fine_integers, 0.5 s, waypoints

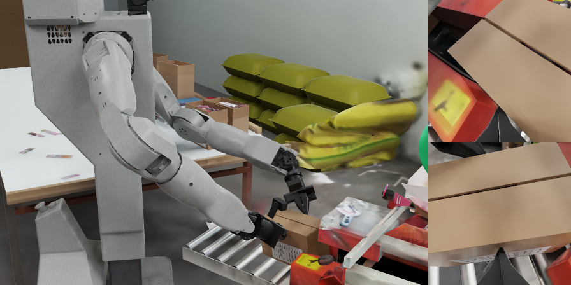R 515 -392 19, 73 44 -53, 49 -87 -4, 0. L 617 -312 34, 12 -78 -61, -92 14 -37, 0. Camera 118 -1744 839, 12 93 -34, 99 -13 0
51485,-39224,1921,-24463,-6142,-13375,0,61697,-31186,3448,14618,-20421,11013,0

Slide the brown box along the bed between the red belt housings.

53168,-38432,3349,-24002,-6159,-13811,0,58724,-33267,4463,13687,-20221,10899,0
